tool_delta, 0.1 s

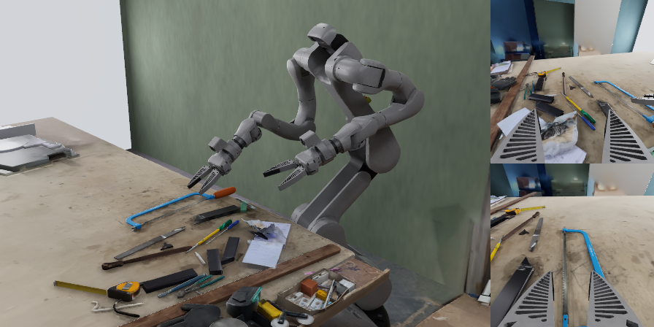R -192 764 1812, -64 55 -54, -64 0 77, 67. L 98 652 1613, -86 39 -33, -36 0 93, 119. Camera 835, 0 34 94, 100 0 0

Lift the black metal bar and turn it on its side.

R493463493497499503501 L500500500500500500499
